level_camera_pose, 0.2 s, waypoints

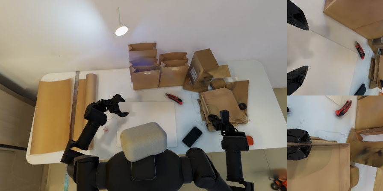R 475 1224 353, -12 74 66, 98 -3 21, 2. L -139 1203 417, 63 74 22, 32 0 -95, 92. Camera 1317, -2 92 39, 100 2 0
R619806338488574566598497521002 L465801354563574522532500405092

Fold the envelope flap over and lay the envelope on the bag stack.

R621806338477574564597513520000
